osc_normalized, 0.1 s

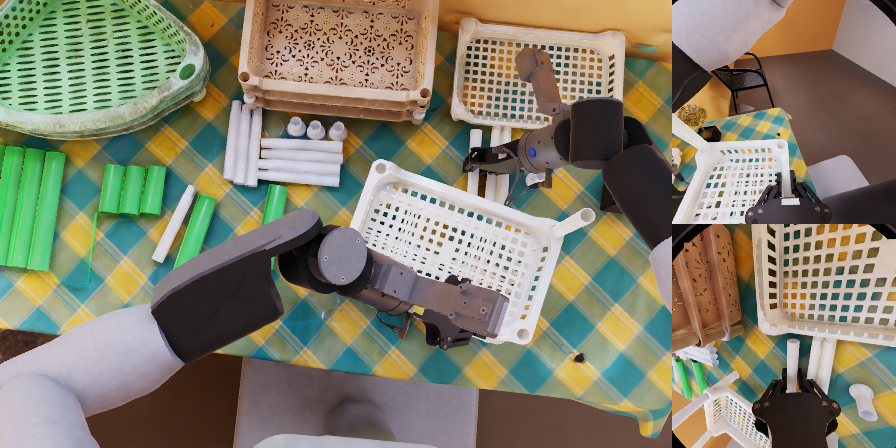R 446 -130 18, 0 39 -92, 0 -92 -39, 15. L 205 -118 181, -19 -75 -63, -97 26 -2, 13. Camera 174 56 1079, 16 1 -99, 9 -100 0

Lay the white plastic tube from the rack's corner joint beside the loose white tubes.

[-0.003, 0.003, 0.000, 0.000, 0.000, 0.000, 1.00, 0.000, 0.000, 0.000, 0.000, 0.000, 0.000, 1.00]
